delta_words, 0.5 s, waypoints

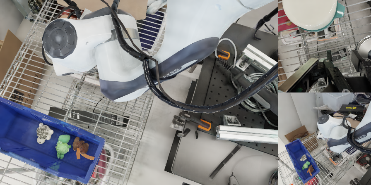R -114 666 299, 7 96 28, 86 9 -51, 41. Camera 758, 0 96 29, 100 0 0

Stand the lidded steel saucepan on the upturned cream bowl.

R right 96 up 31 near 32 tipnear 15 cw 31 tipleft 9 close 1
